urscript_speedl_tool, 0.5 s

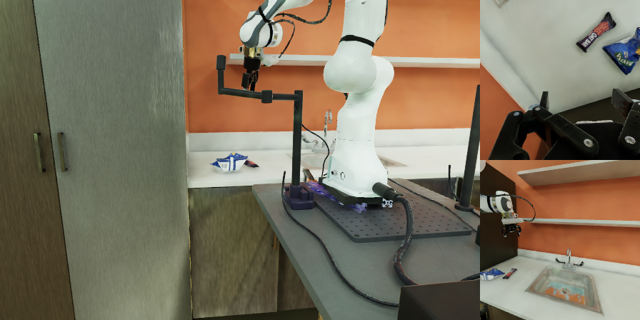R 40 27 1510, -9 96 25, -36 20 -91, 87. Camera 350, 0 22 98, 100 0 0

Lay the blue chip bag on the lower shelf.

speedl(in_tool([0.060, 0.276, 0.205, -0.23, 0.17, -0.51]), a=5)
rq_move(1)
